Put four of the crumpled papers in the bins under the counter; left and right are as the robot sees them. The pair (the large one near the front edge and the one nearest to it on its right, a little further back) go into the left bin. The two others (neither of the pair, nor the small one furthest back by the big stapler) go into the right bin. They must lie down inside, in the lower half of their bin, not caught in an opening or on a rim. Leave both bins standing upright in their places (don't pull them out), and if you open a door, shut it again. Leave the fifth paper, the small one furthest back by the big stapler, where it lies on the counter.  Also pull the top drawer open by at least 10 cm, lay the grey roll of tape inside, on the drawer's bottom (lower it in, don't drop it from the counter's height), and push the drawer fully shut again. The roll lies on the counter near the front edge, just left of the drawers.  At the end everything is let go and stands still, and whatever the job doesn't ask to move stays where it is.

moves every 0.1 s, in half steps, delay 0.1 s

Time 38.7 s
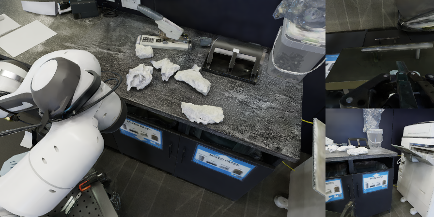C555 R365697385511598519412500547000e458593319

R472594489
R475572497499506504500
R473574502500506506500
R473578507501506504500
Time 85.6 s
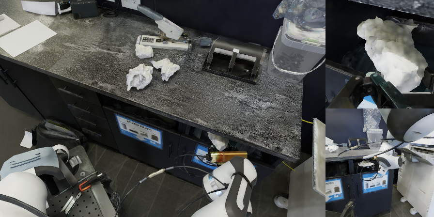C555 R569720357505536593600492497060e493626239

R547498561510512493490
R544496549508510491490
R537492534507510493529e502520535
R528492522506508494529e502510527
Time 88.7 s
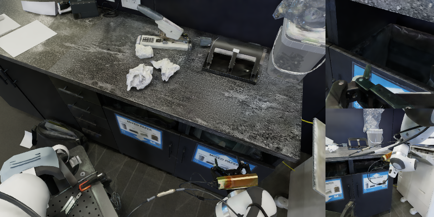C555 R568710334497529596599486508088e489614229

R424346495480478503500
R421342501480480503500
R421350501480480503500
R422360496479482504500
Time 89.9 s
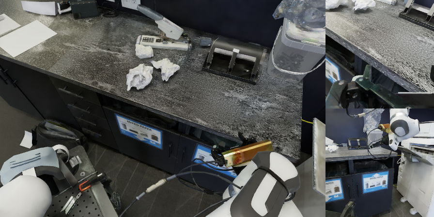C555 R557669336484539591596486523088e476580230

R477500492494498503500
R484498493
R490498496
R496498499
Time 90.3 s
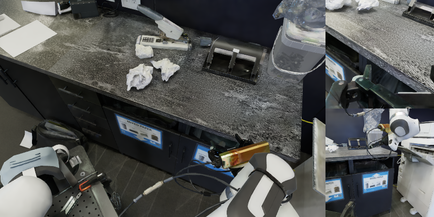C555 R555669335482540590596488524088e476579229

hold
hold
R504502501
R504502501
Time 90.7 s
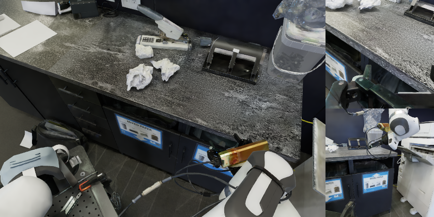C555 R554668334482541589596489525088e475578230

R504502501
R504502501
R504502501
R504502501
R504502501
R503504503500500497500e503504500
R499506507499494493500e504502504
R489508514497488486500e504500510
R479510524496480476500e504496518
R468512536493470468500e504490527
R456516544491462458500e502484535
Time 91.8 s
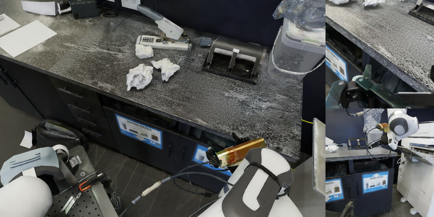C555 R552669336479544587594483531088e475578231

R448518550488454449500e499476544
R441520551485446441500e495468551
R434522550485436435500e490462558
R430520549487428428500e485456564
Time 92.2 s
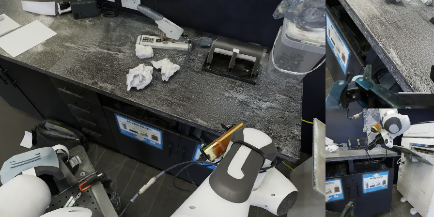C555 R544672343471554579578465552088e476577235

R425520547488420424500e481454568
R424520546490412419500e475450571
R423520544490404417500e471450572
R424518543491396415500e465448575
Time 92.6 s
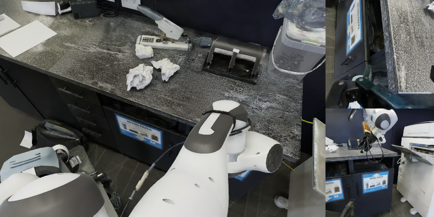C555 R533675352465569563534447578088e475572244

R425514541492388414500e461448577
R428508541494380415500e455448577
R430502540495372417500e451448575
R432498543494366418500e444448574
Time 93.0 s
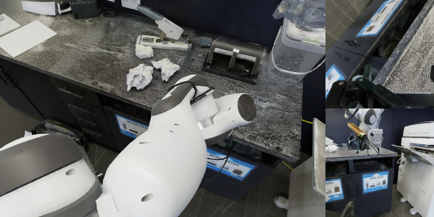C555 R521678361469587538456451576088e471566256

R434492544495362419500e438448571
R435486546495358422500e434450567
R435480549492354425500e430450563
R437474550490352428500e425452558
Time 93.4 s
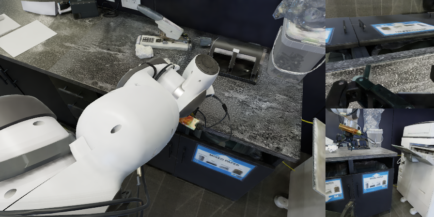C555 R511677369483596521409476533088e466561265

R435470554487352431500e423454556
R434464556485352432500e420456550
R430460557483352435500e417458544
R427456557481354436500e415460537
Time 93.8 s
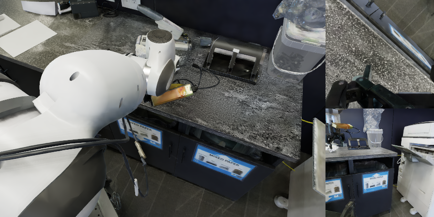C555 R500674379506599511408510461088e457557273

R425454558477358438500e415462532
R424454557476362439500e415466526
R421454554474368441500e417468522
R418454551474374444500e419472516
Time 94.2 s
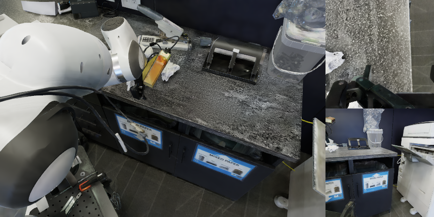C555 R488668389528595513462523411088e447552278

R418454549473382445500e422474510
R420456544473390448500e426476506
R420458542473398451500e431478505
R422460536476408453500e435482500
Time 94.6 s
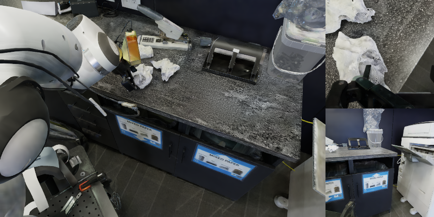C555 R475663398542588522524513404088e438549281

R429464532477416458500e441484498
R435468526480426461500e448486496
R444472520483438466500e453488496
R453476516486448472500e460490495
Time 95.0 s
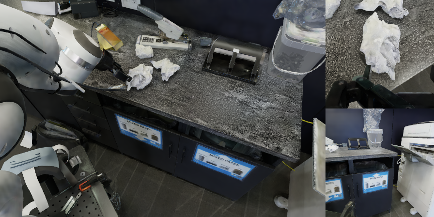C555 R463658404550580533564492423088e431548282

R463482512489460477500e466492495
R476486507491472483500e475494495
R484490504494482492500e482496496
R494492503497488494500
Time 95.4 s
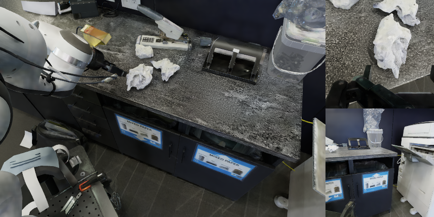C555 R459657405551578536573483434088e428547281

R499492501497492497500
R499494501499494499500
R499494501
R500494500
